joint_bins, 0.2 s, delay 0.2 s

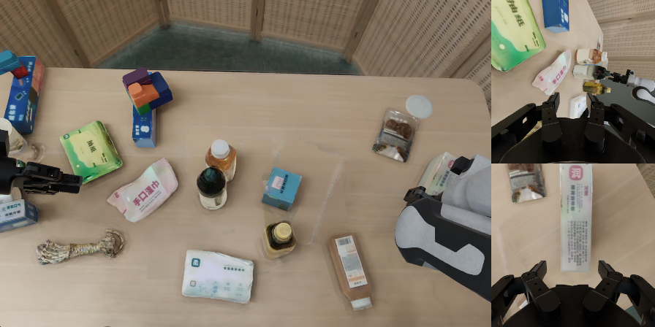R joints -22 -15 -3 -170 -10 164 -30, 331 -399 128, 13 -10 -99, -51 -86 2, 85. L joints 28 20 16 -132 -47 93 26, 355 370 136, 6 -89 -45, 4 -45 89, 45. Camera 112 12 895, 38 -1 -92, 5 -100 3

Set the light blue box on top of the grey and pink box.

148 141 144 139 139 123 146 255 128 128 128 128 128 128 128 136
